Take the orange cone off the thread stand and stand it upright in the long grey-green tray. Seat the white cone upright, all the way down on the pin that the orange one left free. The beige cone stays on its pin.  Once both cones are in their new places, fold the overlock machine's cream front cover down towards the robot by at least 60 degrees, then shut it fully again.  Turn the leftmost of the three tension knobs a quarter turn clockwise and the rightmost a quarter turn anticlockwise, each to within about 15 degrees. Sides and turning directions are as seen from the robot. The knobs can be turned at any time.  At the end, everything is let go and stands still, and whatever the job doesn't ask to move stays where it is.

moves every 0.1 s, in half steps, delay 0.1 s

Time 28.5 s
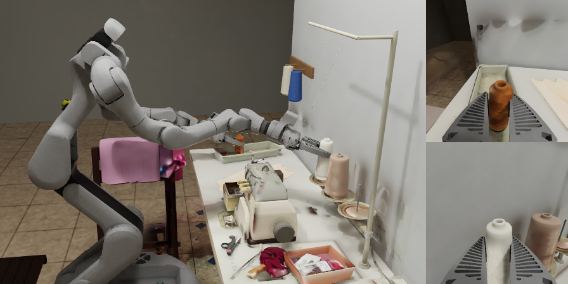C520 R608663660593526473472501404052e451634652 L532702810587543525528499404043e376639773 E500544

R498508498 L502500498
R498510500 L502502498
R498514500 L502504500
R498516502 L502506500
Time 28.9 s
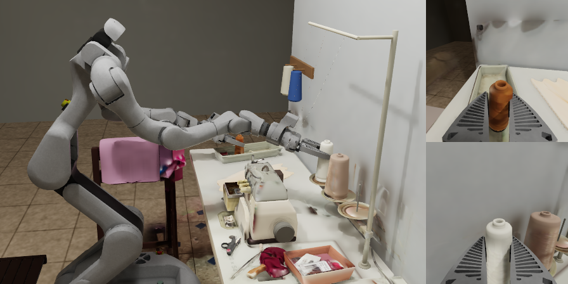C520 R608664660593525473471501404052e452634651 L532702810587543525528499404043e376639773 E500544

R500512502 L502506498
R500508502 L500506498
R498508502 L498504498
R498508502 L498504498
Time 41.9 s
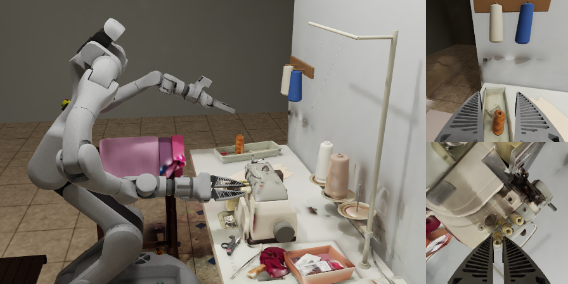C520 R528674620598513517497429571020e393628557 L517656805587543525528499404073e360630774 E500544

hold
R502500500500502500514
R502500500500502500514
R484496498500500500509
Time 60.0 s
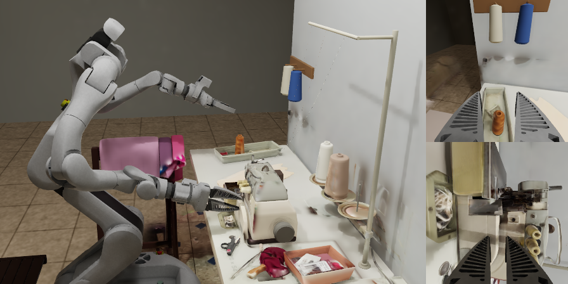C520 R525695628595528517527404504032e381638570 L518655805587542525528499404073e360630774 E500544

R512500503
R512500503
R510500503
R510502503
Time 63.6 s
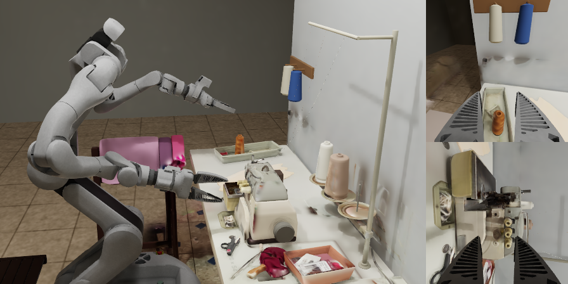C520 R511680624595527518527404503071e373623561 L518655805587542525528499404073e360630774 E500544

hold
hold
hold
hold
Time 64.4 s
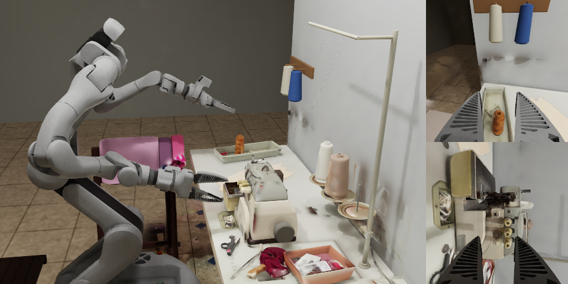C520 R511680624595527518527404503071e373623561 L518655805587542525528499404073e360630774 E500544

hold
hold
hold
hold
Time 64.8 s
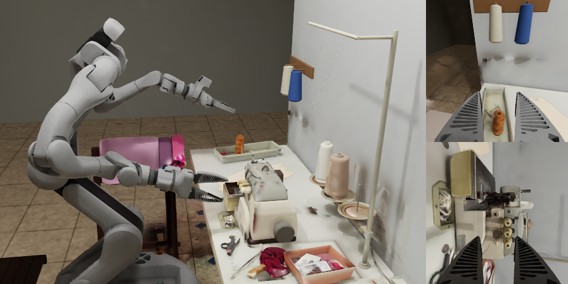C520 R511680624595527518527404503071e373623561 L518655805587542525528499404073e360630774 E500544

done
